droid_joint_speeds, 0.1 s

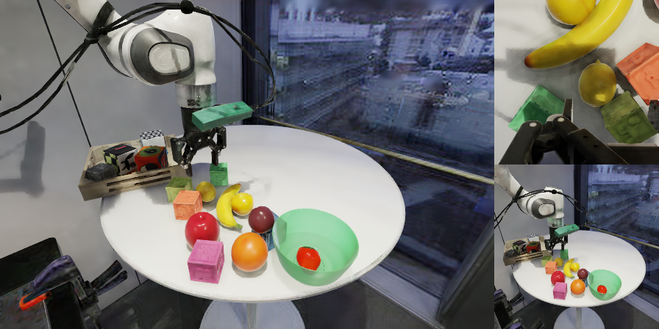R joints 10 10 -7 -130 6 140 -90, 529 35 101, -1 3 -100, -100 0 1, 77. Camera 253 -419 400, 60 63 -48, 72 -69 -1

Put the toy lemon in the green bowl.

[0.02, 0.05, 0.02, 0.00, -0.03, 0.03, 0.00, 0.14]
